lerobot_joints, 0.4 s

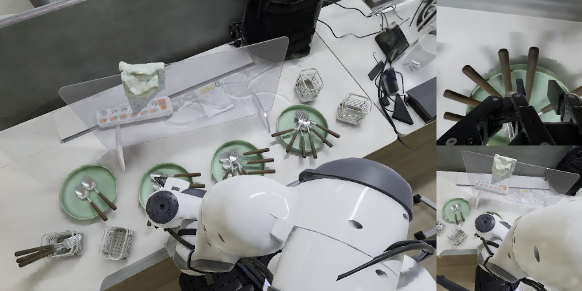R joints 20 2 14 -160 -20 169 48, 324 232 116, 12 0 -99, -8 100 -1, 33. Camera 138 173 1039, 34 -17 -92, -45 -89 0
{"j1.pos": 19.9, "j2.pos": 2.4, "j3.pos": 13.9, "j4.pos": -160.2, "j5.pos": -20.3, "j6.pos": 168.7, "j7.pos": 48.1, "grip.pos": 37}

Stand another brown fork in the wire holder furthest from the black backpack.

{"j1.pos": 26.8, "j2.pos": 11.9, "j3.pos": 4.2, "j4.pos": -157.4, "j5.pos": -38.6, "j6.pos": 174.6, "j7.pos": 65.4, "grip.pos": 37}
